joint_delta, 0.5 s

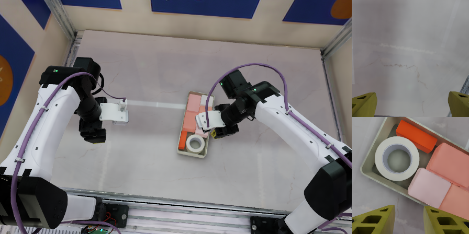R joints 31 109 88 -62 -22 -78, 298 -55 103, -10 38 -92, 94 35 4, 26. L joints 0 90 81 -84 1 80, 258 302 157, -5 -2 -100, -98 -19 6, 71. Camera 40 59 802, 38 2 -92, 8 -100 1

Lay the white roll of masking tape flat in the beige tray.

R358426378580371493499 L500500500500500500501
